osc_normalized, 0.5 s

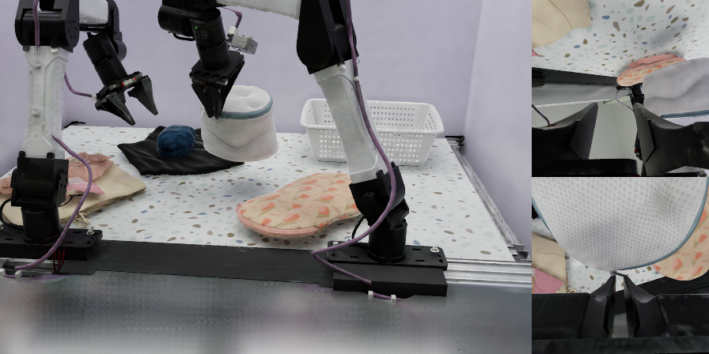R 220 23 210, 39 -11 -91, -38 -92 -6, 14. L 294 199 173, -21 -47 -86, 69 -69 21, 51. Camera -948 -181 547, 92 8 -37, 9 -100 1

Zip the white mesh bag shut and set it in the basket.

[0.090, -0.343, 0.128, -0.039, -0.046, 0.118, 1.00, 0.006, -0.005, 0.002, -0.001, 0.004, -0.005, -0.20]
